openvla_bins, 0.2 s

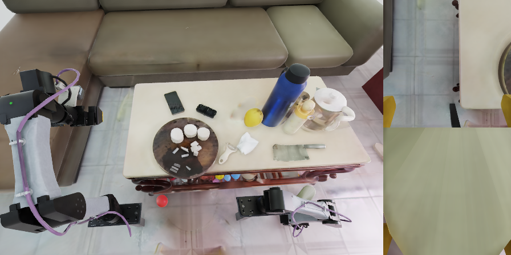R 618 551 1143, 53 26 81, 67 46 -58, 93. L -380 -33 641, -2 5 100, 100 -6 2, 93. Camera 1290, 0 -53 -85

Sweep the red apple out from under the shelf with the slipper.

128 128 128 128 128 128 254 128 128 128 128 128 128 255
